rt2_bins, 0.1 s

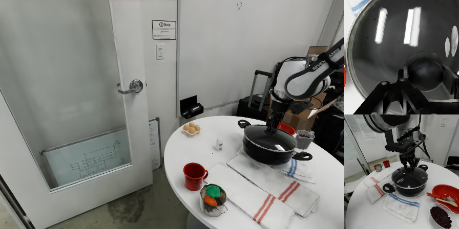R 622 -108 150, -1 2 -100, 1 100 2, 46. Camera 333 715 603, 72 -52 -46, -58 -82 0

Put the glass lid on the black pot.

0 128 128 128 128 128 128 238
